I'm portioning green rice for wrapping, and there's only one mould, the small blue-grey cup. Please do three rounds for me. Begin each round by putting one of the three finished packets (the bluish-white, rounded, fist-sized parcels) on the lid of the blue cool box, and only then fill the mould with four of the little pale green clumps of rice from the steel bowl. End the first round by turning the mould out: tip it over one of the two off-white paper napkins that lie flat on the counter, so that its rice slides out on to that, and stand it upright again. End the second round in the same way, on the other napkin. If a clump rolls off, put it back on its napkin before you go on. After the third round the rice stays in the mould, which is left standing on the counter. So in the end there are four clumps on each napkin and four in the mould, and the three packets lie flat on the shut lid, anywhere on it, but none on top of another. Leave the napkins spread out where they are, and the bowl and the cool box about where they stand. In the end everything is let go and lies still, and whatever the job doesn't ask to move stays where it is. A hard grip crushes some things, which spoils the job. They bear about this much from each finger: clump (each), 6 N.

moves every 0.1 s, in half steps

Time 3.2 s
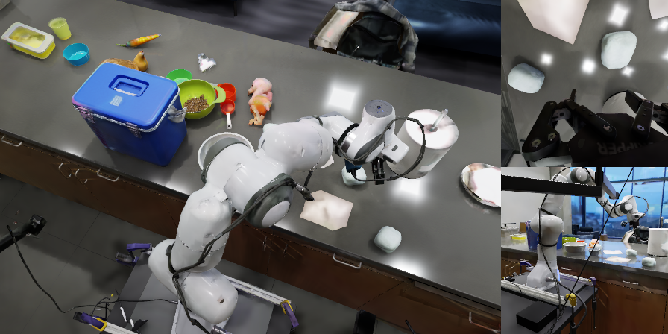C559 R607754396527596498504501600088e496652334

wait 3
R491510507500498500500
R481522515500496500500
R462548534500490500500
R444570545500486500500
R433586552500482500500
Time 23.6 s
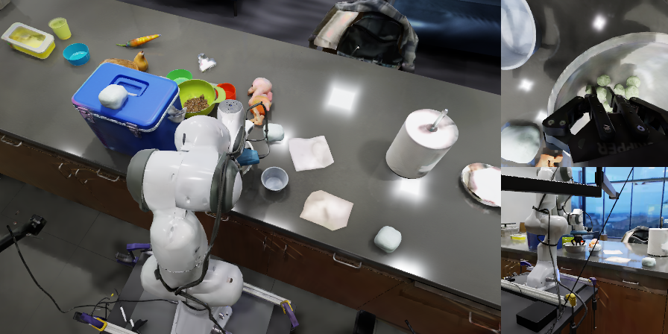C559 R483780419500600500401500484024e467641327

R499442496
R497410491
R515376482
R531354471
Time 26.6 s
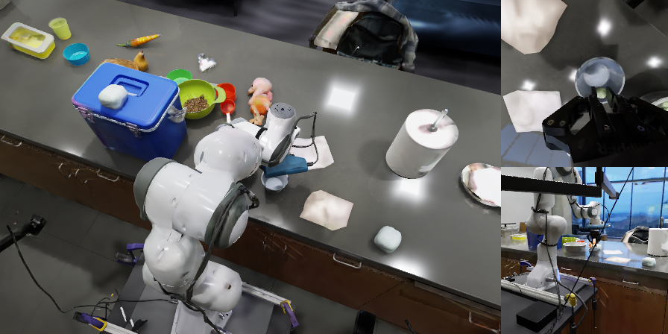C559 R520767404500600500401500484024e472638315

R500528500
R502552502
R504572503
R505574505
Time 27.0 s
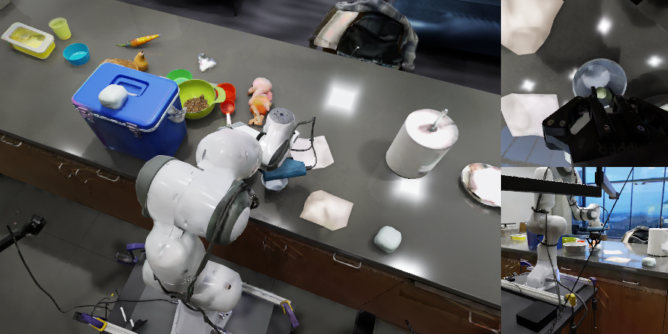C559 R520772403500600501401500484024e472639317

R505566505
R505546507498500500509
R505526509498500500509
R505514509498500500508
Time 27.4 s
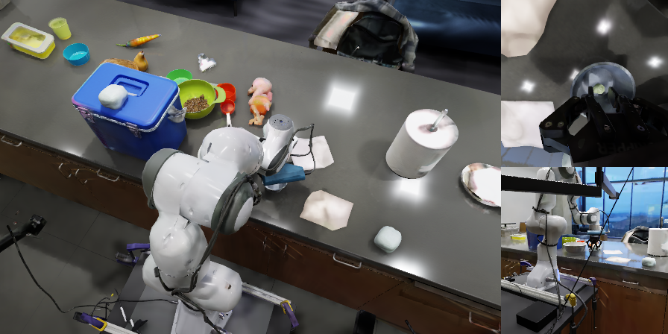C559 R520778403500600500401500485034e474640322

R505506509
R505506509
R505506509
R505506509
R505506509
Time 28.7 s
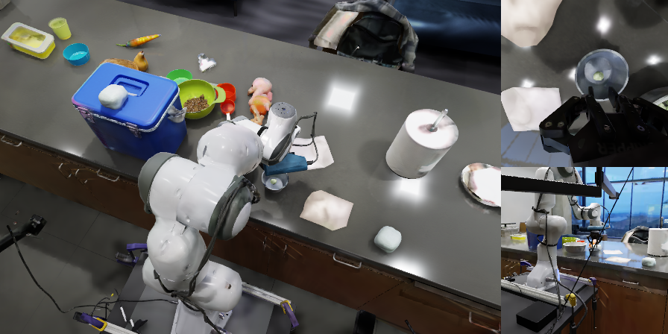C559 R520767408499600502401499485034e472639318

R422414493496528497500
R395446499494544497500
R361472509494558497500
R338486512494566497500
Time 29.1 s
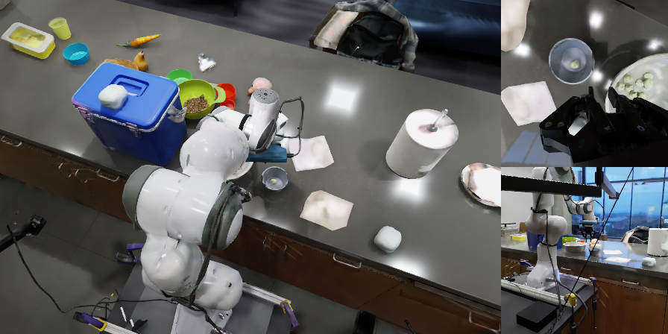C559 R503759413498600502400498506034e468637312

R332492511494568497500
R336490509494570497500
R372494501496566497500
R405500496496562497500
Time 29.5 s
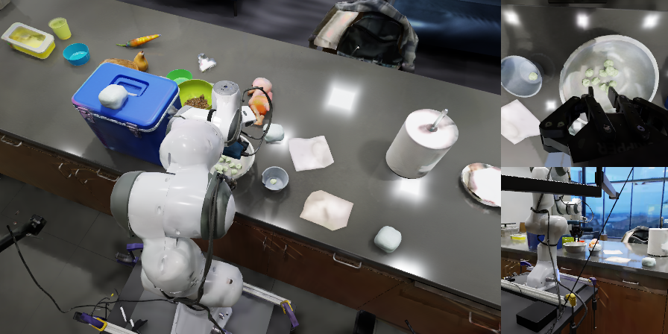C559 R478759418499600501407498538034e464637313

R436526493496544497500
R450550494498528498500
R469560493498516498500
R483562491498510498500
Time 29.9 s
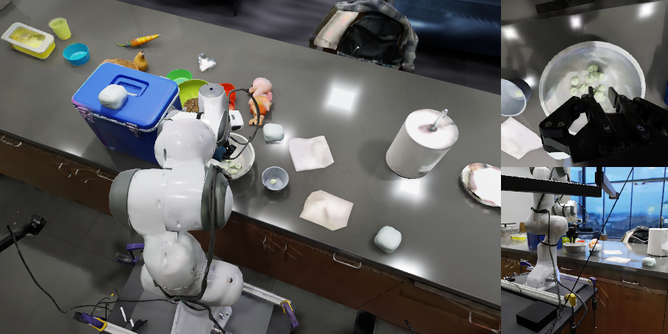C559 R469764419499600500413499549034e463638316

R496542489498506498500
R504522488499506496500
R504508488501506496500
R506500489501504496500
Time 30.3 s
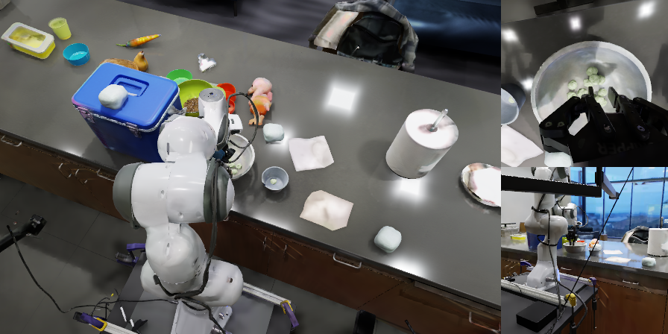C559 R469768420498600500414499550034e463639320

R506498487
R504498487
R504498487
R504498488
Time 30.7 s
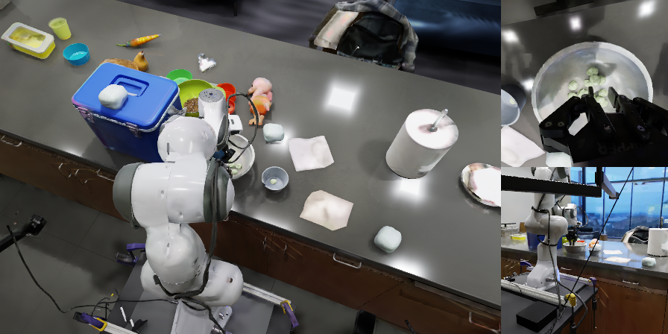C559 R469769419499600499414499552034e463638320

R504496490
R503494492
R503494494
R503494496
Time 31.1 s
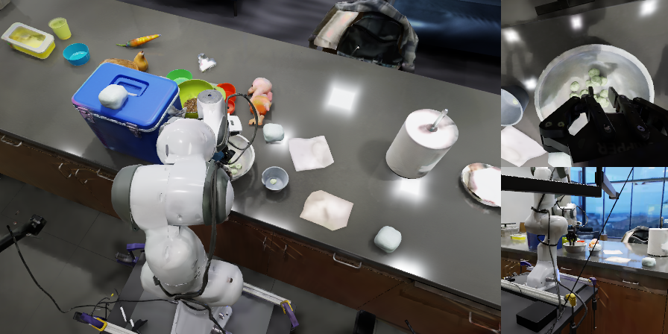C559 R469768418500600500414500552034e463638318

hold
hold
hold
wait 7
R498514500500508500500
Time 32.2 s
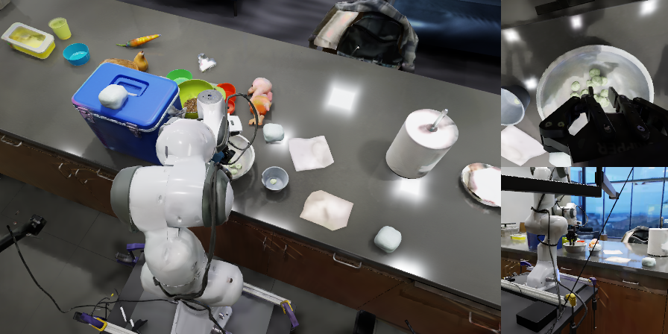C559 R469768418500600500414500552034e463638318

R497524495500514500500
R496536497500516500500
R496546501500514500500
R497548504500510500500
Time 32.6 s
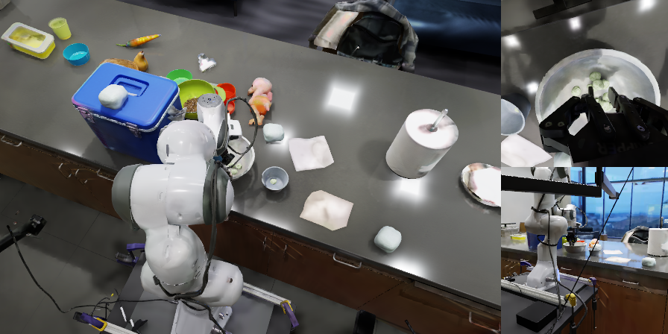C559 R469772416500600500418500557034e463638319

R499548506500506500500
R499544506
R501538506
R499530504
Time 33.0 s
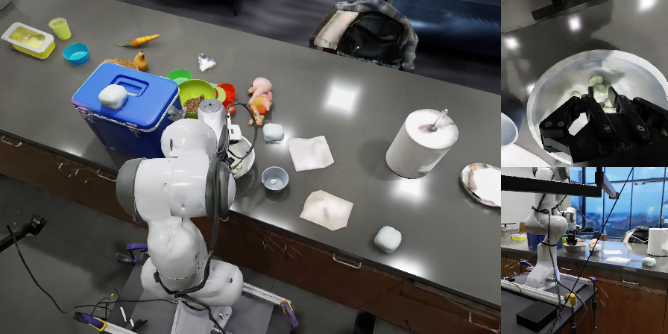C559 R469777416500600499419500558034e464640323

R499522504
R499516504
R501512504
R501510504
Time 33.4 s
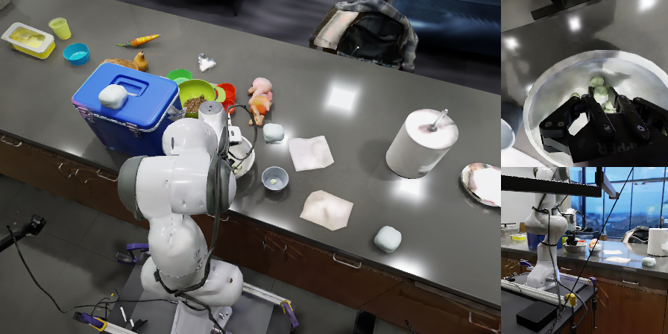C559 R469779416500600499419500558034e464640325

R501508504
R501508504
R499506504
R499506504
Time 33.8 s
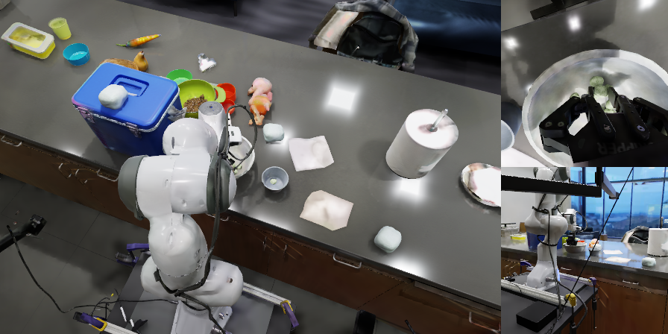C559 R469779417500600500419500559034e464640325

R500504502
hold
hold
hold
R500498502500500500491
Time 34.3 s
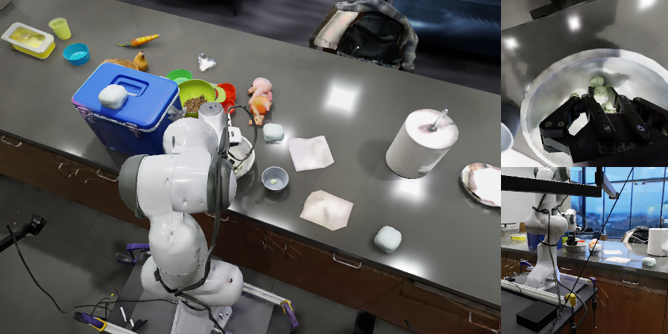C559 R469780417500600500419500559033e464640326

R500498502500500500491
R500498502500500500493
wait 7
R500490500
R500480500
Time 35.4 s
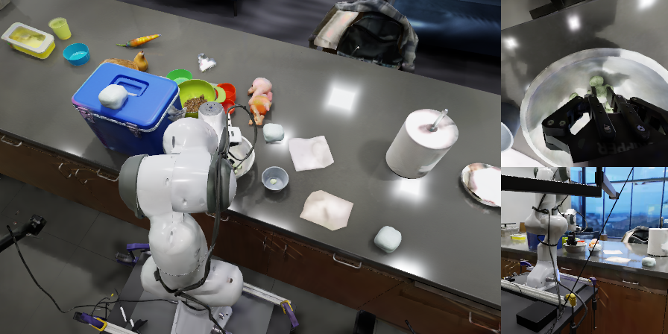C559 R469780417500600500419500559025e464640325

R500446500
R501414496
R514380486
R528356476
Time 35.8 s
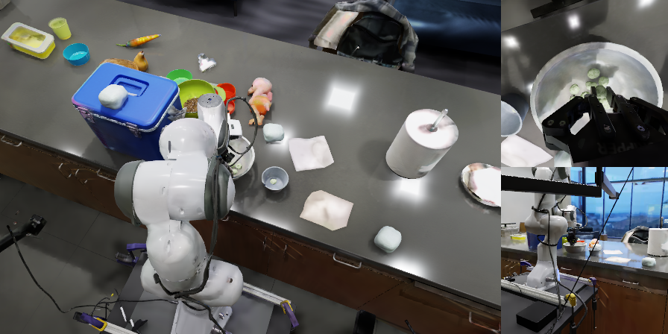C559 R470770419501600501419500559025e464639320

R574380456
R615414440
R652458426
R668492416497496504500
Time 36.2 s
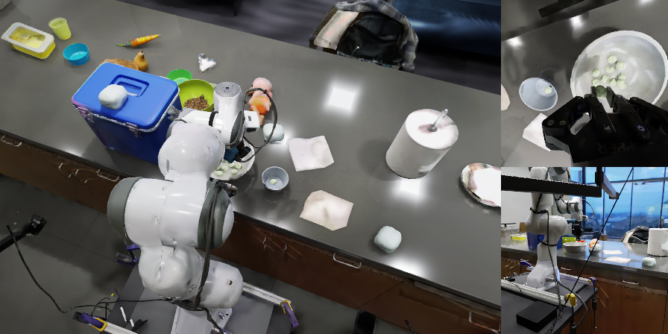C559 R488756414502600502421500561025e464636309

R669510412495494503500
R664514416497494504500
R629532430497494504500
R600552446500494502500
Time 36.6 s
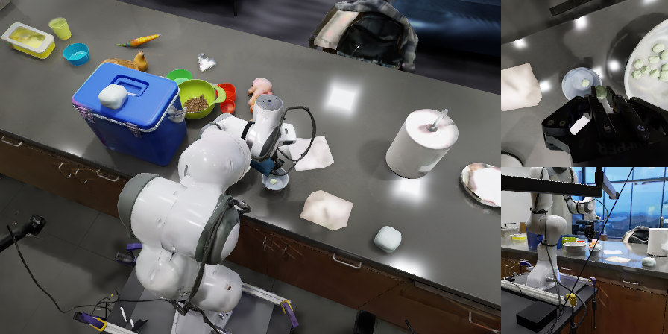C559 R513758402501600500421500562025e468636307

R556562469500492502500
R525566486500492502500
R505548497500492502500
R498530500500494502500
